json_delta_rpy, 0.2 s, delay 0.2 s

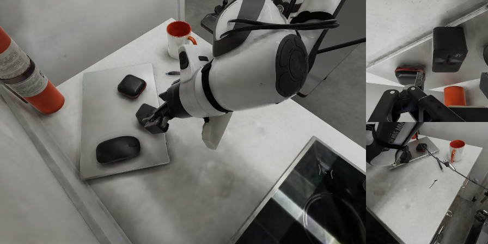R 737 69 99, 24 -60 -76, 93 38 0, 74. Camera 861 312 530, -32 -35 -88, -74 67 0

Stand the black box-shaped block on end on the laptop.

{"arm": {"position": {"x": -0.3, "y": -0.2, "z": -14.0}, "rotation": {"roll": 0.2, "pitch": -0.1, "yaw": 1.4}}}
